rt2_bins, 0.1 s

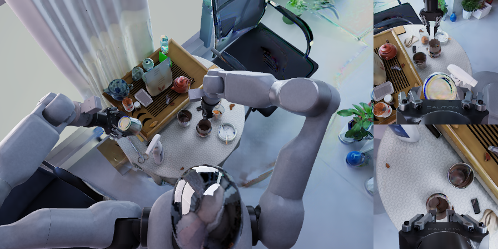R 453 -57 161, -2 7 -100, 99 11 -2, 20. L 354 235 332, 14 -56 -82, -97 -24 0, 70. Camera -10 46 1311, 35 -2 -94, -1 -100 2

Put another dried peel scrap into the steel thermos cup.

0 135 136 132 129 128 129 190 128 128 128 128 128 128 129
